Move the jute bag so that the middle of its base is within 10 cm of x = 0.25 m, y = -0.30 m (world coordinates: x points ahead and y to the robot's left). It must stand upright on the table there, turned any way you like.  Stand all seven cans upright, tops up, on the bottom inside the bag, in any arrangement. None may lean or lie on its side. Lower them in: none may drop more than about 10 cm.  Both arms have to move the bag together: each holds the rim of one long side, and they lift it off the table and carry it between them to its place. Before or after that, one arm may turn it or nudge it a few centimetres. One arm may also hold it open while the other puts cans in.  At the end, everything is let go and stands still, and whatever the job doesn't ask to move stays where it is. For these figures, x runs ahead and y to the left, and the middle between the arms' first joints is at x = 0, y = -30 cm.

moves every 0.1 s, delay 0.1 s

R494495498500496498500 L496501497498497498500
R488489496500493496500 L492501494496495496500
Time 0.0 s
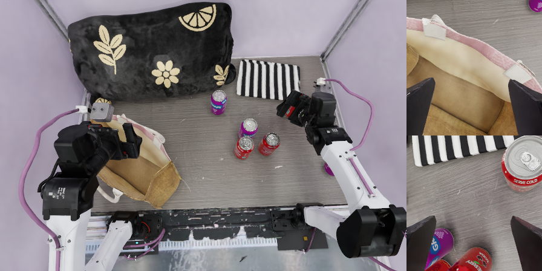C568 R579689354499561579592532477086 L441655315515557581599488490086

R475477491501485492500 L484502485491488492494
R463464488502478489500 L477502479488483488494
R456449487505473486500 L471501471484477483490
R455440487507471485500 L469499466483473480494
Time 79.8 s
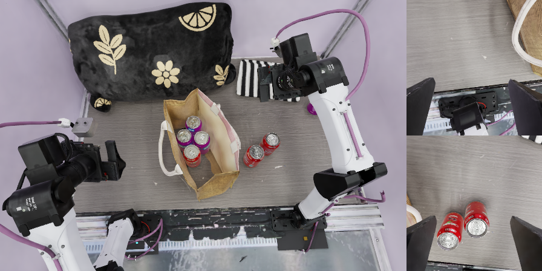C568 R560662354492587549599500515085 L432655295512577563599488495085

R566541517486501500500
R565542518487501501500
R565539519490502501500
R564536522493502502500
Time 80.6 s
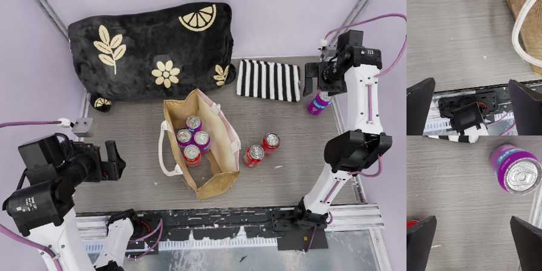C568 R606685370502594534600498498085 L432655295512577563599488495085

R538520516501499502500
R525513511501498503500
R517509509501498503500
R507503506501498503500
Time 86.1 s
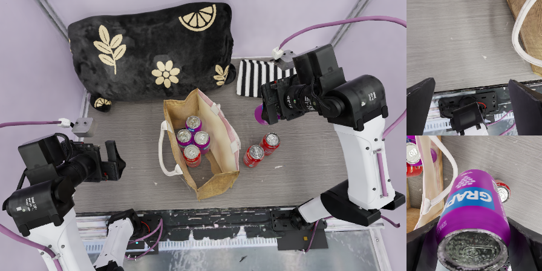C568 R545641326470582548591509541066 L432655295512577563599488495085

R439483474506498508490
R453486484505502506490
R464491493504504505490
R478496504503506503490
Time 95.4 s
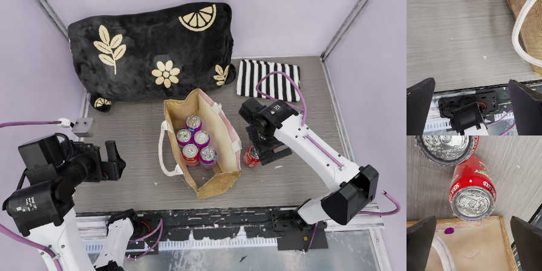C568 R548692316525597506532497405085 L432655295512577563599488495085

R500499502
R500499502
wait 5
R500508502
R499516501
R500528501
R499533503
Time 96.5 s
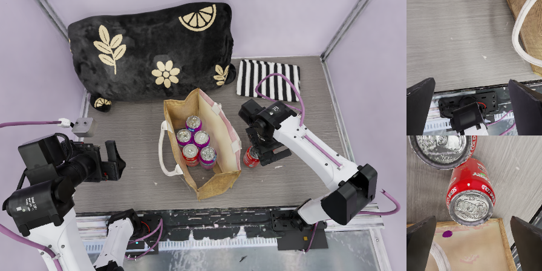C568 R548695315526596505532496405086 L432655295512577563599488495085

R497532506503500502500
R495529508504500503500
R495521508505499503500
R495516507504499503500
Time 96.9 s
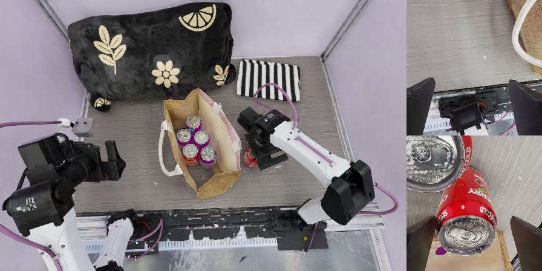C568 R549705314527596504532495406086 L432655295512577563599488495085

R495508507503499502465
R496503507503500502465
R497501505502500501474
R498500503501499501486
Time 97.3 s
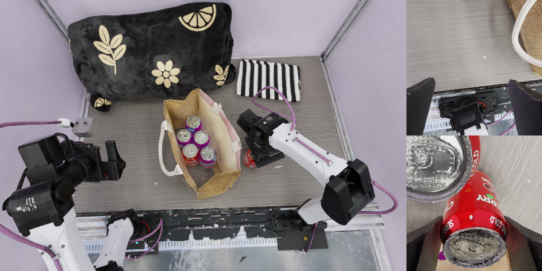C568 R548708315525597506532497405066 L432655295512577563599488495085

R498501502501499501485
R498500503501499501485
R498492502
R498483502
R498465502
R498447502502498501490
R497422504506490502490
R498409503509481501490
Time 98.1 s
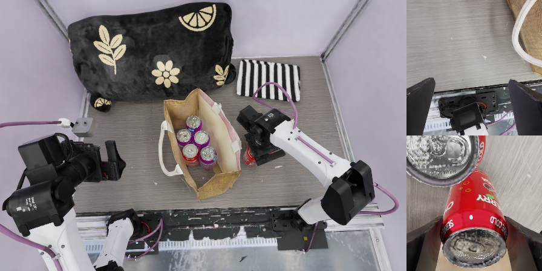C568 R547701317524597508533500405066 L432655295512577563599488495085

R499403500513470500490
R499400498517462499490
R497405496520457499490
R496411497522455498490
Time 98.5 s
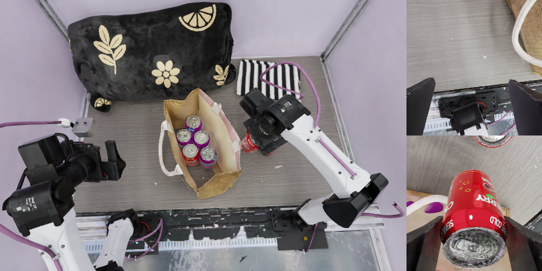C568 R543676320515596525554514417066 L432655295512577563599488495085

R490417496524454497490
R484420497525453497490
R473425492525452499490
R465430488524452501490
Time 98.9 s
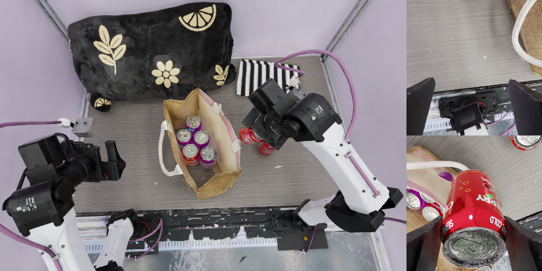C568 R538654319499589546583527450066 L432655295512577563599488495085

R453448481518454502490
R442463475513455502490
R446478477508464503490
R454485481505472504490
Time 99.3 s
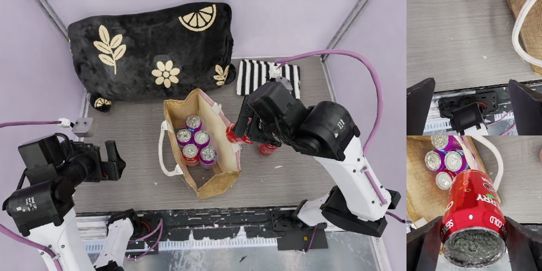C568 R526641312476582552595531494066 L432655295512577563599488495085

R472486490505484505490
R483481497506491507490
R489478500506495509490
R491478502506496509490
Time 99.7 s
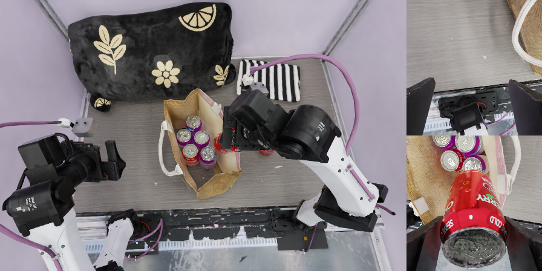C568 R519643308471584547596528509066 L432655295512577563599488495085

R490479502506497509490
R491480502506497509490
R491482503505498508490
R492486503504498507490
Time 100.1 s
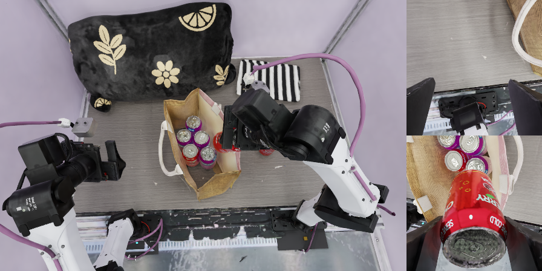C568 R519641307468582547595530511066 L432655295512577563599488495085

R493489502504499506490
R495494502503500503490
R498497501
hold
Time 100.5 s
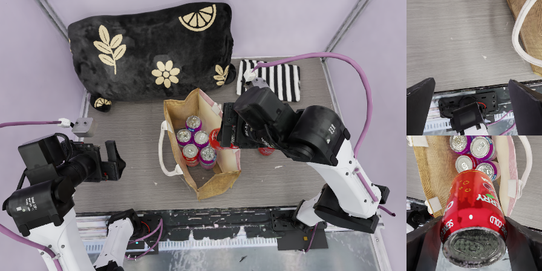C568 R517638308463579549593535514066 L432655295512577563599488495085

R502500500
R503500500
R503500500
R502500500
R503500500
R502500500
R502500500
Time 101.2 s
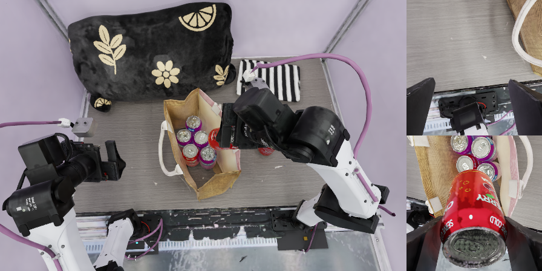C568 R516638308463578550593535514066 L432655295512577563599488495085

hold
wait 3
R494505496498498499490
R487508492497495499490
R474521485493491495490
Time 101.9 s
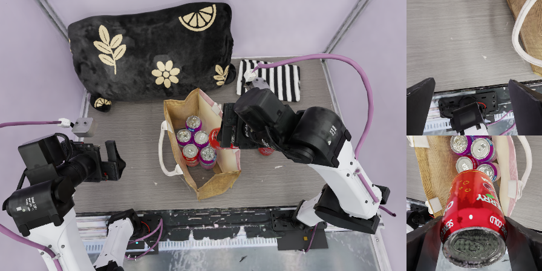C568 R516637308463578550593535514066 L432655295512577563599488495085

R462534480490489492490
R455553478486489486490
R454568479483490482490
R463574482483494480490
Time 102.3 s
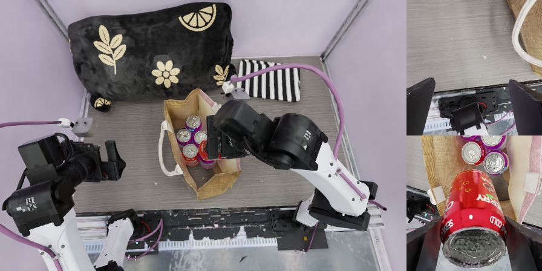C568 R507644302464583543593529522066 L432655295512577563599488495085

R473574485484496480490
R481568490487498484490
R486564493490499487490
R490562497492500491490
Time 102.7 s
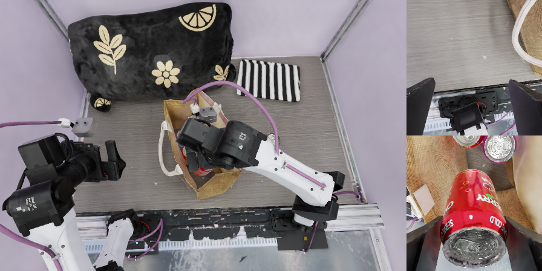C568 R499664298479593531596514524066 L432655295512577563599488495085

R491561499493500493490
R492558500495500496490
R493552500496500499490
R495546500497500500490
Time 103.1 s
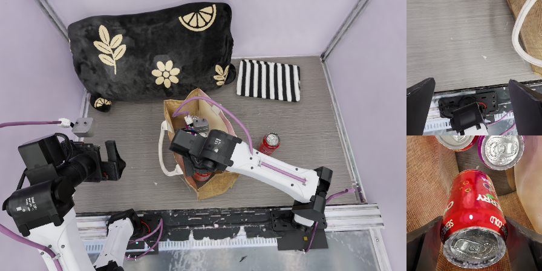C568 R498683298487595527597506524066 L432655295512577563599488495085

R496538500498500502490
R496528503498500503490
R495523506498500503490
R495519508498499502490
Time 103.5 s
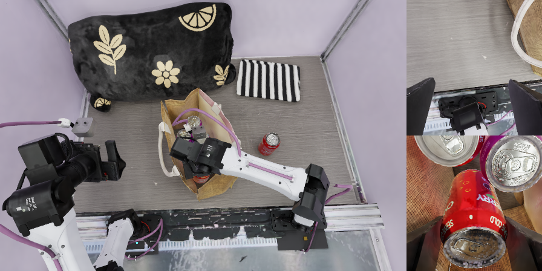C568 R496696298488595527597506524066 L432655295512577563599488495085

R496520509497499501490
R498522508496499499490
R500524506495498497490
R502523503495498496514
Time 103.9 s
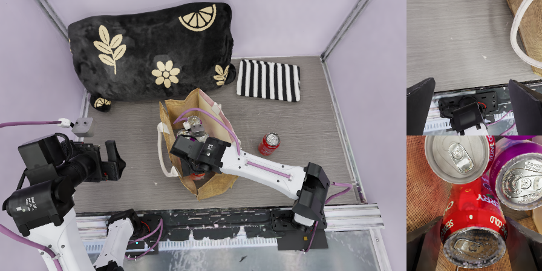C568 R493698301483594529597511523066 L432655295512577563599488495085

R503522502496498495511
R503519502496498496510
R506520499495498494500
R508521497495498493500
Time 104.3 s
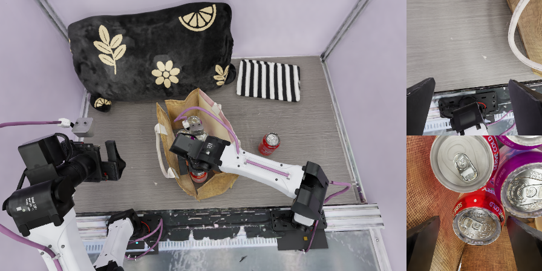C568 R492699303481594529596513523077 L432655295512577563599488495085

R508521496495499493500
R509511497495499493500
R510501496495499494500
R513482498496499495500
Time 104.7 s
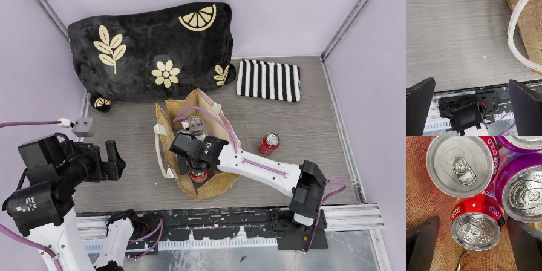C568 R492701303483594528597511523077 L432655295512577563599488495085

R513465500498499497500
R518442502500497499500
R526428501502496499500
R540418499503494498500
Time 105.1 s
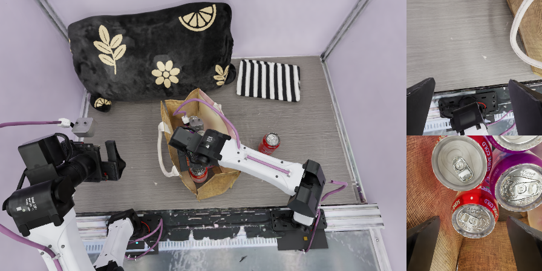C568 R493692305483594528596511524077 L432655295512577563599488495085

R551411498505492498500
R567412498506491498500
R577416499506490499500
R592440501502490497508
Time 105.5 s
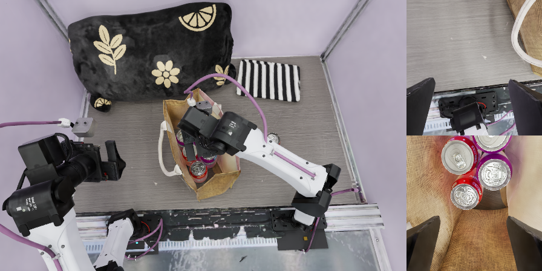C568 R501669309477592533595513530077 L432655295512577563599488495085

R599462503498490496508
R598495505493492494508
R592521505489492491500
R577545506487492490500
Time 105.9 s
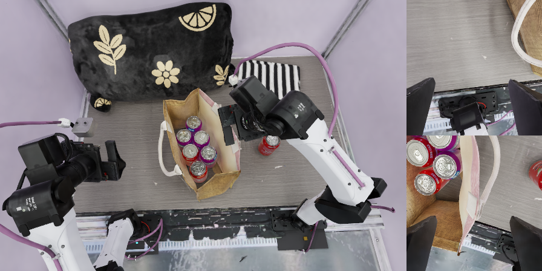C568 R529657317477591534594512530085 L432655295512577563599488495085

R564555511488493490500
R552560516490494492500
R547559520493495493500
R538549519497495495500
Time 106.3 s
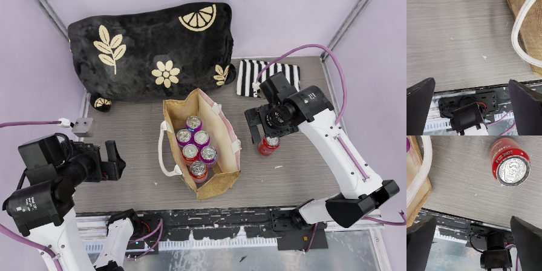C568 R551676322490597520596504528085 L432655295512577563599488495085

R530541517498495496500
R520530513499496497500
R515524510499497498500
R510516504498497498500
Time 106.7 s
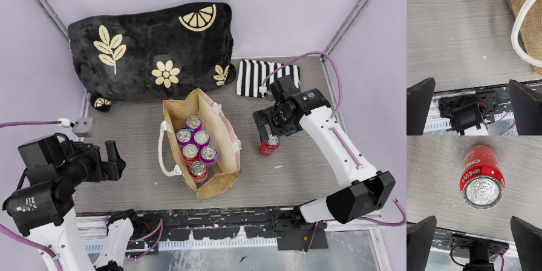C568 R561689327493598517596501530085 L432655295512577563599488495085

R506508500498498499500
R503503497498498499500
R503502495
R503502493497499499500
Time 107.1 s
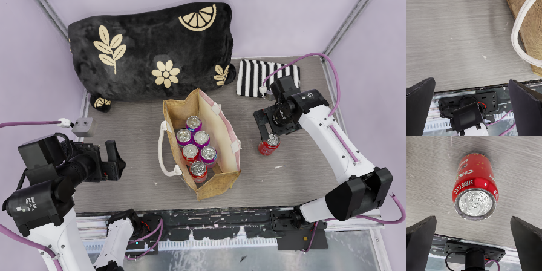C568 R562692330493598518595501531085 L432655295512577563599488495085

R503502493497499499500
R503502492497499499500
R503501493497500499500
R502500494497500499500
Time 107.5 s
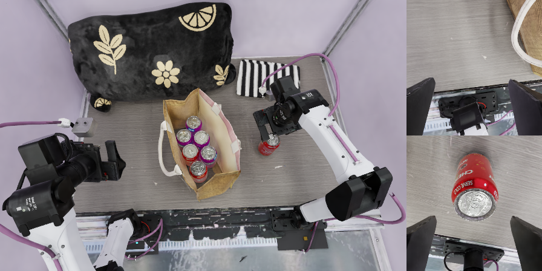C568 R562692329494598518595500532085 L432655295512577563599488495085

R502499495
R501499497
hold
hold
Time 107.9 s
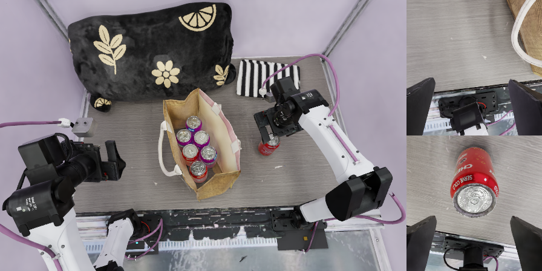C568 R563692328494599515595500532085 L432655295512577563599488495085

hold
R499499502
R499499502
R499499502
R499499502
R499499502
R499499502
R499499502
R500507503
R500516504
R500528505
R500539503
